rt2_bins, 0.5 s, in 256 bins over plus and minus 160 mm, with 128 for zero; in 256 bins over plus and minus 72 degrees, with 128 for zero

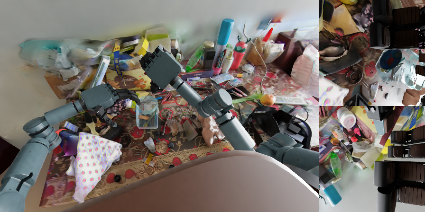R 582 -194 253, 77 -41 -49, -60 -21 -77, 10, tips -72 -83 98, -71 -105 108, -46 -109 102, -14 -81 61, 5 -92 54. L 475 -5 129, -14 -12 -98, 58 -82 2, 118, tips -78 57 118, -105 187 105, -83 204 99, -12 82 61, 8 92 53. Base. Head -22 49. Camera 58 -22 627, 61 -23 -76, -35 -94 0

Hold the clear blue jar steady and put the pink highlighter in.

0 107 179 153 89 108 165 241 128 128 128 128 128 128 128 128 128 128 128 128 128 128 128 128 128 128 128 128 128 54 128 128 128 128 128 128 128 128 128 128 128 128 128 128 128 128 128 128 128 128
